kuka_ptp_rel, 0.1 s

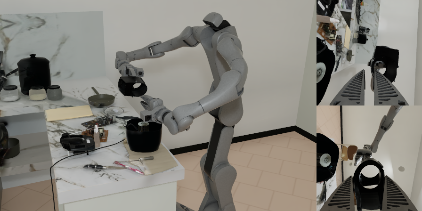R joints -29 -59 -47 -88 -38 65 -8, 473 7 351, 8 99 -11, -5 12 99, 86. L joints 29 68 64 -74 -117 67 -58, 457 122 297, 17 -98 6, 7 7 99, 24. Camera 960 1750 887, -32 -88 -34, -94 34 0

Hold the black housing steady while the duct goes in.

R: PTP_REL {A1 2.77, A2 -1.60, A3 -3.52, A4 -1.57, A5 4.86, A6 -1.67, A7 4.92}
R: GRIP(45.8)
L: PTP_REL {A1 0.03, A2 1.40, A3 -0.52, A4 -0.88, A5 1.54, A6 -1.28, A7 0.50}
L: GRIP(25.6)
